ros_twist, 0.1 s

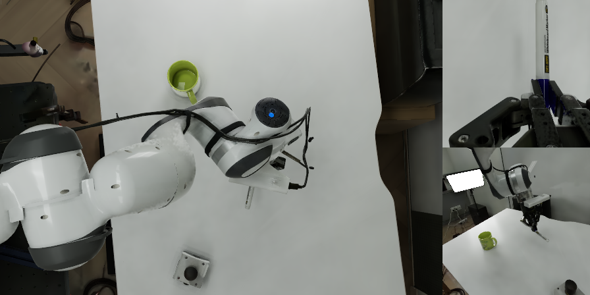R 648 47 127, -7 -29 -95, -95 31 -2, 15. Camera 572 21 1421, -1 7 -100, 100 -10 -1

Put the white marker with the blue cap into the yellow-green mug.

twist: {linear: {x: -0.068, y: 0.155, z: 0.118}, angular: {x: 0.45, y: -0.09, z: 0.04}}
gripper: {position: 0.000}
